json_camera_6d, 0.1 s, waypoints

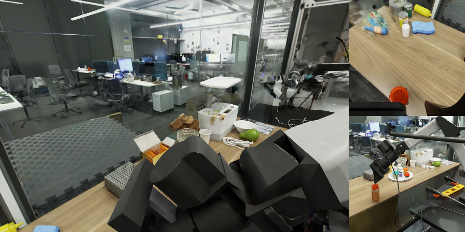R -34 250 272, -71 62 32, 9 -36 93, 70. Camera 472, -2 -93 -36
{"arm": {"position": [-0.034, 0.250, 0.272], "rotation": [-0.695, -0.691, -0.201, 0.094, -0.364, 0.927], "gripper": 0.070}}

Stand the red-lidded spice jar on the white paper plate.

{"arm": {"position": [-0.041, 0.252, 0.259], "rotation": [-0.696, -0.685, -0.216, 0.071, -0.364, 0.929], "gripper": 0.070}}
